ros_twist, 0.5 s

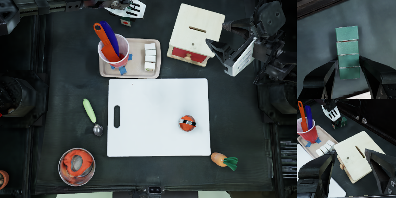R 129 -161 242, 63 61 -48, 70 -72 -1, 53. L 312 89 28, 34 -12 -93, -32 -95 0, 37. Camera -99 17 713, 14 0 -99, -1 -100 0

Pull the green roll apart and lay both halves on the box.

right_twist: {linear: {x: 0.005, y: -0.007, z: 0.002}, angular: {x: 0.00, y: -0.03, z: 0.02}}
right_gripper: {position: 0.054}
left_twist: {linear: {x: 0.000, y: -0.013, z: 0.076}, angular: {x: -0.01, y: 0.01, z: -0.06}}
left_gripper: {position: 0.020}
